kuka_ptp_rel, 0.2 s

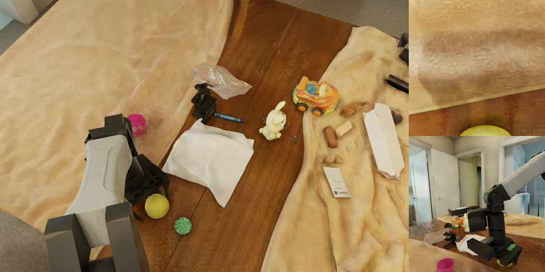R joints 45 117 83 -62 2 -33, 245 202 27, -4 -9 -100, 98 -20 -2, 74. Camera 142 -6 752, 40 25 -88, 53 -85 0

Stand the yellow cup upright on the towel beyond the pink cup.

PTP_REL {A1 -0.82, A2 0.07, A3 -0.69, A4 1.63, A5 -0.90, A6 0.97}
